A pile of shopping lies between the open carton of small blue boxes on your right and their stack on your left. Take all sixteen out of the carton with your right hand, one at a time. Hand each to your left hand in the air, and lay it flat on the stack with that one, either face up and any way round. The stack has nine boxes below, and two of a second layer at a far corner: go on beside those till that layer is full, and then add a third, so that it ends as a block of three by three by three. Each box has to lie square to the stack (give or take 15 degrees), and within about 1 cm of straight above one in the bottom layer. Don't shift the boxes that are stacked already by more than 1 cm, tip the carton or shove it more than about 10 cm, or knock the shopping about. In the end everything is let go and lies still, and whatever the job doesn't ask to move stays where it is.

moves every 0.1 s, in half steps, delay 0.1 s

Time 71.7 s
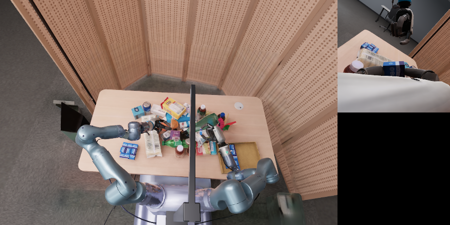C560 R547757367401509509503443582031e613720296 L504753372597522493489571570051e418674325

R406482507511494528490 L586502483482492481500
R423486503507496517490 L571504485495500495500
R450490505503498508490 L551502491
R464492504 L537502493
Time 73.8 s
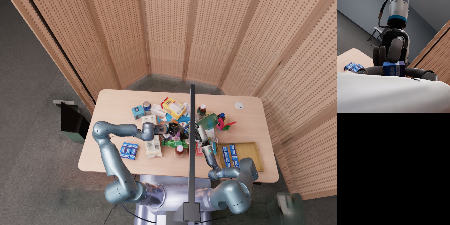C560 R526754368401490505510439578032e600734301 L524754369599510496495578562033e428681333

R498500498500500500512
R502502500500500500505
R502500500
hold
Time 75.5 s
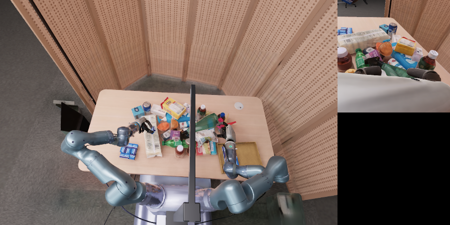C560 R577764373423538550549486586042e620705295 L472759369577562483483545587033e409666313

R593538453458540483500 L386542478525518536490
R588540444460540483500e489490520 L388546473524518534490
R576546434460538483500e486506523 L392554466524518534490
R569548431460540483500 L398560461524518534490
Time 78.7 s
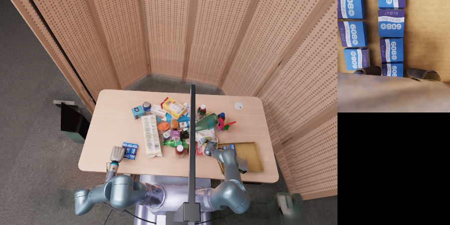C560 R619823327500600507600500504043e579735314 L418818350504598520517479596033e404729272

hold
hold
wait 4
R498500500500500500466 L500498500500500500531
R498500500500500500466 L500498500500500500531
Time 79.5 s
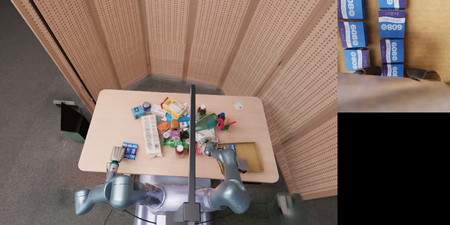C560 R619823328500600507600500505037e578735314 L418819350504598520516480597034e404729272

R500500500500500500486 L502482500500500498517
R500500500500500500486 L502466500499498496505
R500478502500500500486 L502440502494492487500
R498456502 L505422505488488480500
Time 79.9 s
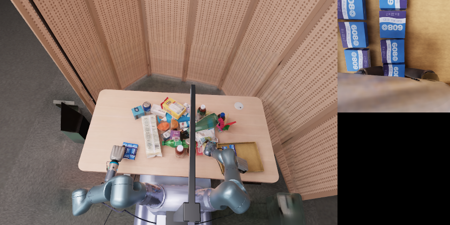C560 R618823328499600507600500505031e580734314 L419814350507598519515480597051e401724271

R502436510509494503490 L515404516485486474500
R497428515518486509490 L526398518480486469500
R495414529529476513490 L541398525480486467500
R487406543538468518490 L550404530480486469500
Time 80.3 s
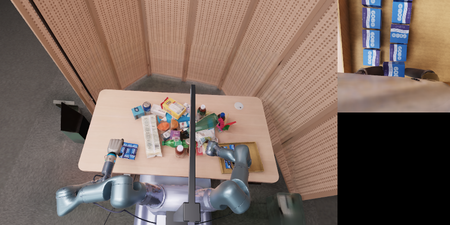C560 R616810331493598517599505514031e594723315 L423795354525596509501490599051e394707272

R478408557542462519490 L567412533480486465500
R473412564544462519490 L571418536480486467500
R462420570544462521490e550428471 L579424535478488469500
R458424570544462521490e543436468 L583428534478488469500
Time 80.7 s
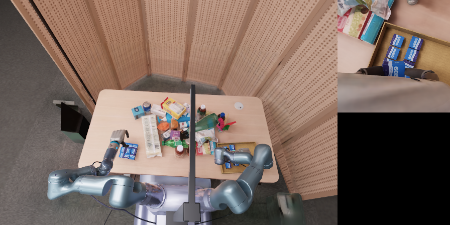C560 R610791344471586542590510542031e610707309 L437778360548588499489507599051e392690285

R447432570542460521490 L589434533478486467500
R441436569544460521490 L595440530478488467500
R430440565544460521490 L600448525478488467500
R425442560544460521490 L602452525478488467500
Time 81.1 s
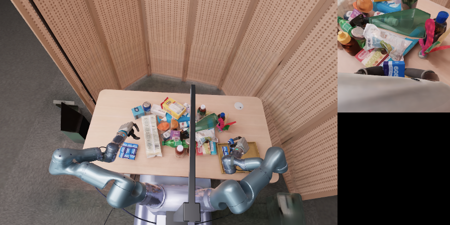C560 R598777359445563555573504569031e617698302 L456765366568573492483527595051e399675302

R416448553545460523490 L603460520478488467500
R411452546544460521490 L604464516476486468500
R400458532542460521490 L605472508474486468500
R394460523542460521490 L607474505476488468500
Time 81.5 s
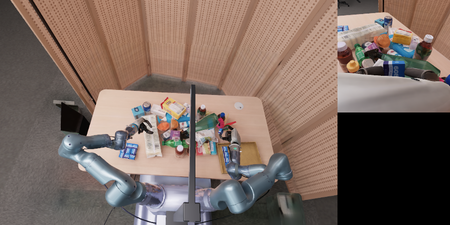C560 R580766370421534552551488585031e620702296 L477757370585552489482548586051e408668313

R390468509544460519490 L606482500474488468500
R386472500544458519490 L605486498474486468500
R384476488544458521490 L606492493474486468500
R385478482544460521490e454586506 L604496492474488468500
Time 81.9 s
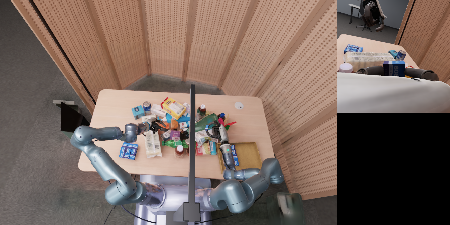C560 R558759373406506533529466589031e616715295 L498753371595529491487566574051e416669322

R386482478544462519490e442584514 L592500490477490474500
R393482478542464519490 L583502489480492479500
R408486484531474513490 L568504492490496490500
R423488489519484507490 L554504495
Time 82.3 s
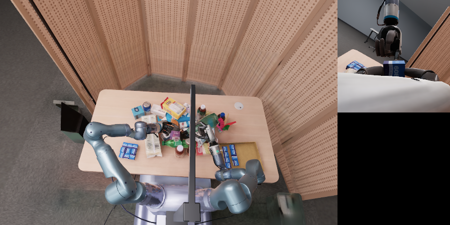C560 R536755369401487506513443581031e605731298 L516753369599510496494578562051e423676329

R448488495509492505490 L538504495
R465492498 L526504495
R486496500 L512502498
R496498501
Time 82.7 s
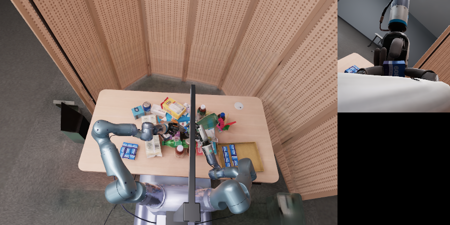C560 R526754368401485500510438578031e598735301 L523754368599510496495578562051e428678333

hold
hold
hold
L498502502500500500460
L498500502500500500460
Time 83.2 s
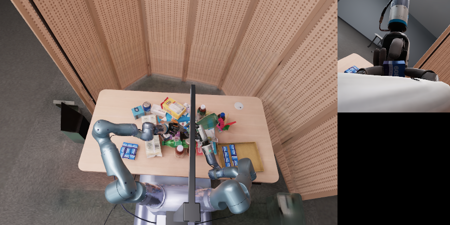C560 R526754368401484500510439578031e598735301 L524754369599510496495578562042e429678333

L500502500500500502484
L498502500500500502485
L498502500500500500485
L498502500500500500485
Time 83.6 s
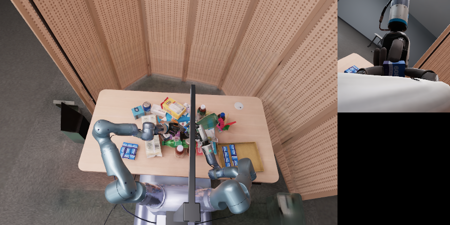C560 R526754368401484500510439578031e598735301 L524753369599510496495578562033e429678333

hold
hold
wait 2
R500498498500500500524
R500498498500500500524
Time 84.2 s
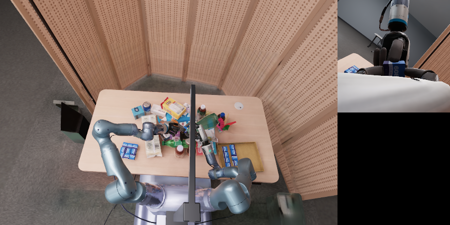C560 R526754368401484500510439578032e598735301 L524753369599510496495578562033e429678333

R500500500500500500512
R503506504498502498505
R501506504 L502496500
L502496500
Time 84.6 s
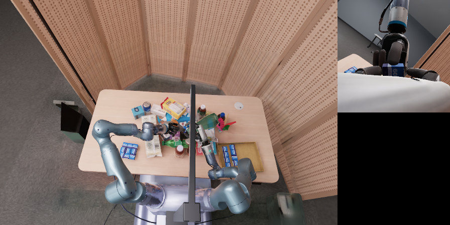C560 R526753368401484500510439578042e598735301 L523754369599511496494578562033e429678333

hold
R522504498498502498500 L482498501500502502490
R542506499496506499500 L464496500503502506490
R579510498484524491500 L436498505512506520490
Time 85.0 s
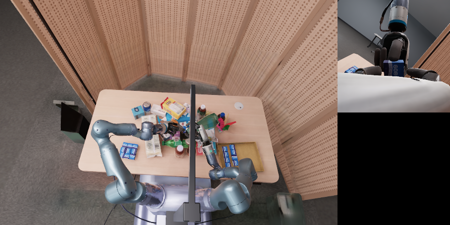C560 R529754368401484501511440579042e600734299 L522753369599511495495578563033e428677332

R603514496471538487500 L421498504520516533490
R619518495465544488500 L412498509523516539490
R619522493463546488500 L414500507523518539490
R618522491461546489500 L412504506521518541490
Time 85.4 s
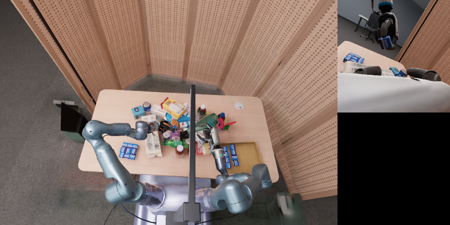C560 R549757367405497530528454584042e612727291 L506754370593535487485566574033e424668327

R616524490461546489500 L410508506521518541490
R613528486462546491500 L407514504523520539490
R610532480462546493500 L405518503521520539490
R606536477460546491500 L400528499520520541490
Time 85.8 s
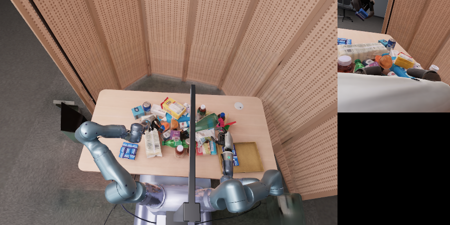C560 R573762365420518557552474581042e619721283 L487756371577562483481548586033e422662323

R601540476460546491500 L402532499521522539490
R595544473460544491500 L402542495519522539490
R588548470460542491500 L401550491519522539490
R580556468458542493500 L408564488519524537490
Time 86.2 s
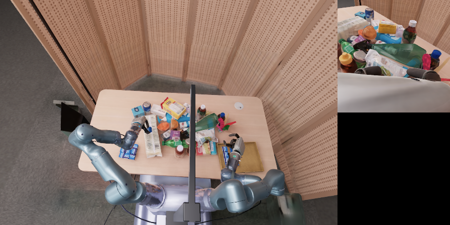C560 R592770360441540570572488568042e619720283 L469762371556581483483531594033e418663320

R575562466458542491500 L412574483517524538490
R563570466458542491500 L419590480516524536490
R555574468458542491500e459538542 L429600480516526534490
R541582470456540492500 L444612480516526532490
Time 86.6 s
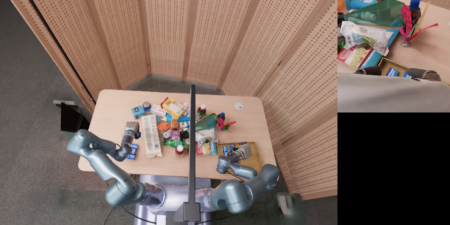C560 R610785352470568567591501541042e613724292 L449779369525596489497512599032e411681320

R534586474456538490500 L458614483515526530490
R519586482458536491500 L479602483512522522490
R508586490460534491500 L490588490509518517490
R496566499473520495500 L497562494506512511490
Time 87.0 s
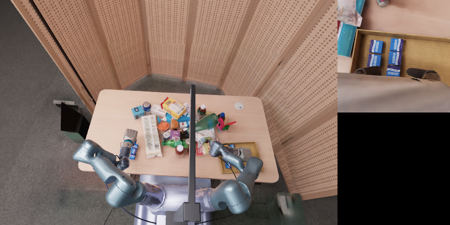C560 R618803347494588546599501512042e600731303 L441800367505600498512502599032e409702319

R490546502486510499500 L501542494503508508490
R496522501494504499500 L502520498
R492506501 L502508498
R498500500
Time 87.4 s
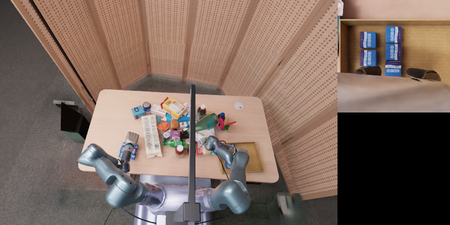C560 R618811347499593537600500505042e588734310 L440807366500600500517500599032e411711318

hold
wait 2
R498518500 L498512500
R498534500 L498522500
R496548501 L502534498
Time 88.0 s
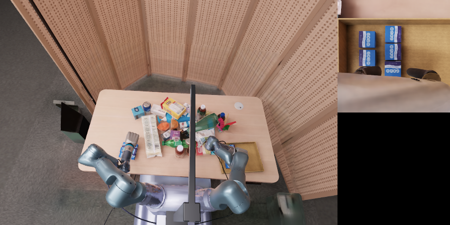C560 R618813347499593537600500504042e587735310 L440808366499600500517500599032e411712317

R496552503 L504540497
R499540504 L503534495
R503524504 L502522498
R506512501 L502510500
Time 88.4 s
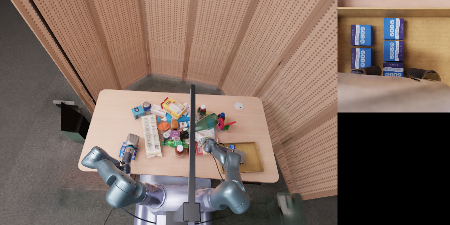C560 R618821347498593537600500505042e580738310 L440814366499600500517500599032e413717316

R502508502 L502506498
R500504502e497494509 L502504498
Re499492508
hold
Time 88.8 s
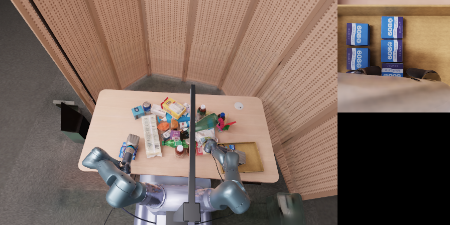C560 R619823347498593537600500505043e579738311 L440816366499600500517500599032e413718316

hold
hold
hold
hold
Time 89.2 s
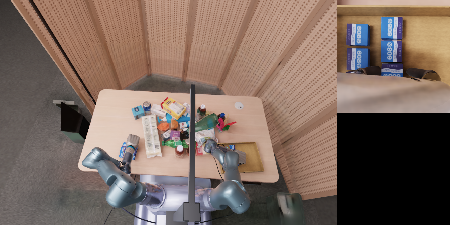C560 R619823347498593537600500505043e579738311 L440816366500600500517500599032e413718316

hold
hold
R500500502500500500466 L500498500500500500531
R500500500500500500466 L500498500500500500531
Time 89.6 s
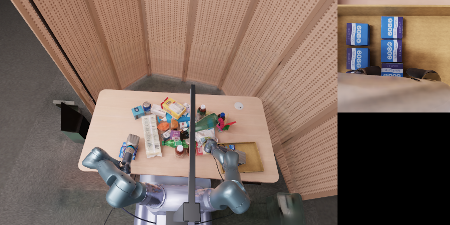C560 R619823347498593537600500505043e579738311 L440816366500600500517500599032e413718316

R498500500500500500485 L500480500500498498517
R500500498500500500485 L500460500498494498506
R500476498500500500485 L503426506493486495500
R500452500 L512402508488478492500
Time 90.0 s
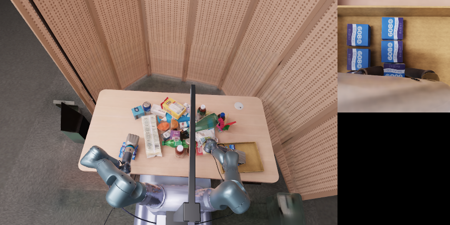C560 R618822347498593537600500505032e581737311 L440811365501600497514503599051e412713317

R502432500516492501490 L521384513487474486500
R496426501529484505490 L530378509487472482500
R495414495540474505490e611458448 L541378511484472478500
R486404502550466505490e601452439 L551382511483470475500
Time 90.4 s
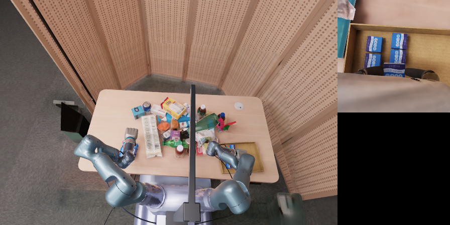C560 R616808349490585552599502515032e597732305 L445789366514598487495514599052e412692322

R475404498546460506490 L565390511485470470500
R467404508548458508490 L575398509486472468500
R454408514548456510490 L581412510486474466500
R442412516546454510490 L583422510484474464500
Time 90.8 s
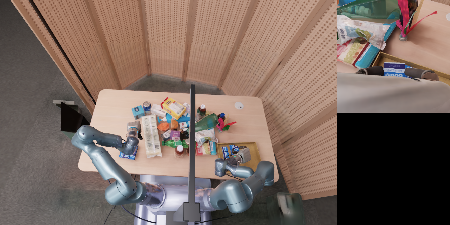C560 R609788351467560573590498543032e614723293 L458768367539590481478529593052e417670323

R430418518544452510490 L585434509484476464500
R422422520543450511490 L587440509485476462500
R413428524541448513490 L587452507485478462500
R407432525541448513490 L585458507483478462500
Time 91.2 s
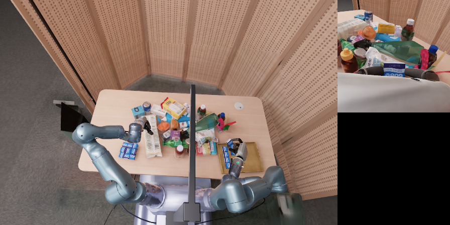C560 R594771355437531571571486569032e620715286 L475756368565574480471547583052e420662321

R399442524537448516490e506490491 L584466503481480461500
R393446525536446518490e501496504 L586472501481480461500
R388452524536446520490 L581480500481480461500
R385456525534446520490 L579484500480482459500
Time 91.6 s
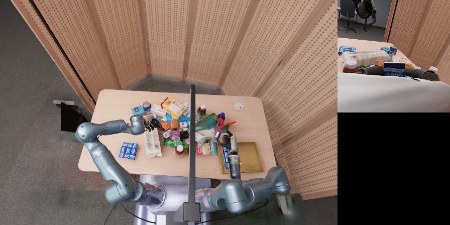C560 R573758361412502548545472585032e621714286 L492749369585550484475565571052e421663322

R376464522533446525490 L577490499480482459500
R374466522533448527490 L575492499479482459500
R375472518530450529490 L575496497479484461500
R379476515526454532490 L573496499479484461500
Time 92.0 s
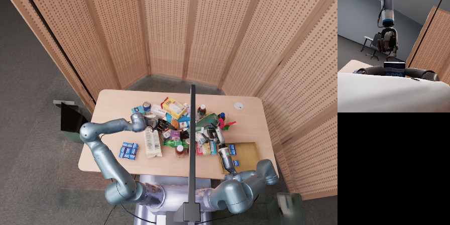C560 R549751366403476509519458589032e613721296 L508747369597521491488580558052e421671326

R396484510518468523490 L566500494488492478500
R412488506513478516490 L560502495497498492500
R442490504508490509490 L550500493
R460494501 L534500496
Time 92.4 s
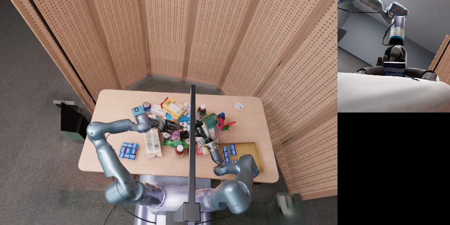C560 R531748368409462486508450586032e600731304 L519747369600507497496586551052e424677330

R482496501 L516502499
R494496501 L506500499
R498498500
hold
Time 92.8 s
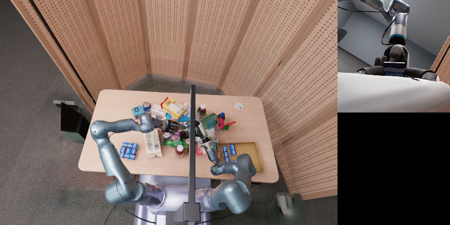C560 R526748368409461485507449586032e597732305 L523747369600507496496586552052e427677332

hold
L504500499500500500460
L506500499500500500460
L504500499500500500483
L502500498500502500485
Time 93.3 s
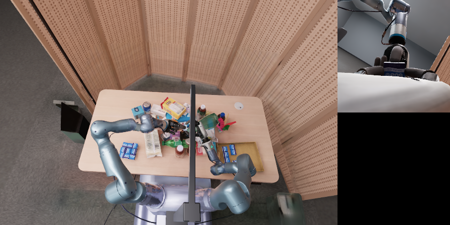C560 R526748368409462485508449586032e597732305 L524747369600507496496586552032e427677332

L502500498500502500485
L502500498500500500485
hold
hold
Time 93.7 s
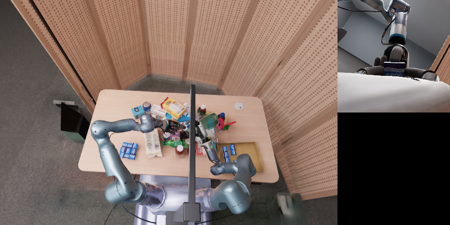C560 R526748368409462485508449586032e597732305 L524747369600507496496585552032e427677332

hold
R500498500500500502524
R500498500500500502524
R500498500500500500512
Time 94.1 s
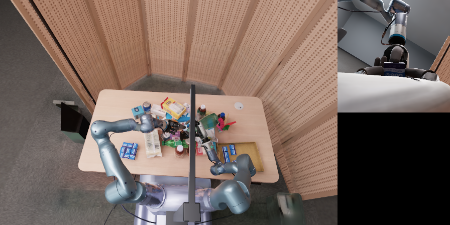C560 R526747368409461485508449585037e597732305 L524747369600507496496585552032e427677332

R502504502498500498505
R503504504
hold
hold
